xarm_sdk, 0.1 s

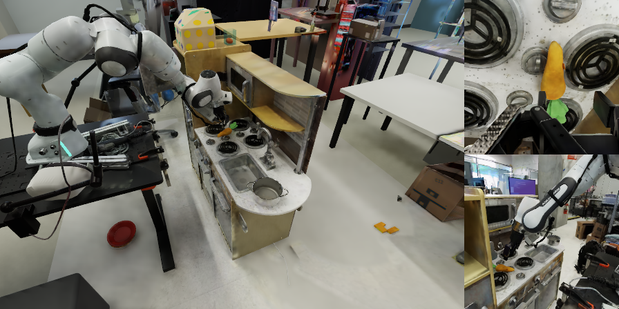R 713 109 107, 22 27 -94, -43 89 16, 58. Camera 389 -976 786, 26 73 -63, 94 -34 -1
arm.set_servo_cartesian([713.4, 109.3, 107.2, 170.5, 18.5, -157.0])
arm.set_gripper_position(555)

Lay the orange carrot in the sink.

arm.set_servo_cartesian([733.3, 111.1, 85.9, 169.4, 17.6, -156.5])
arm.set_gripper_position(557)
